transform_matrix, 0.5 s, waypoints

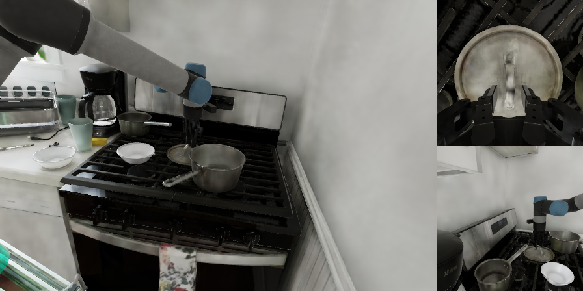R 620 -390 103, -1 0 -100, -76 -65 0, 34. Camera -242 -554 498, 91 5 -42, 11 -99 11
matrix: 0.645 -0.764 -0.005 0.620 -0.764 -0.645 0.001 -0.390 -0.004 0.004 -1.000 0.103; gripper: 0.034

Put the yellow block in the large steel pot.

matrix: 0.645 -0.764 -0.005 0.620 -0.764 -0.645 0.001 -0.389 -0.004 0.003 -1.000 0.123; gripper: 0.050
